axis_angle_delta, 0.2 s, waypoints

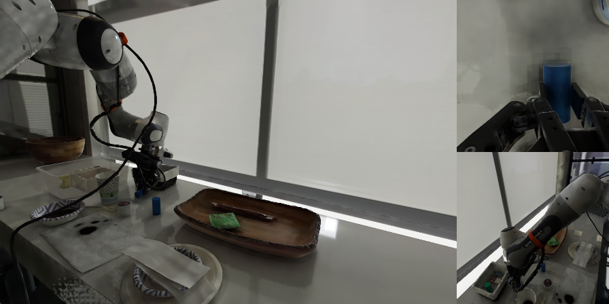R 608 305 23, -15 20 -97, -12 97 22, 29. Camera 1 -468 407, 85 49 -21, 50 -86 3

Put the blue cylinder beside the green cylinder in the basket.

position: 0.4 -0.5 2.6; rotation: -0.76 -0.37 -0.53 0.1; gripper: 0.0
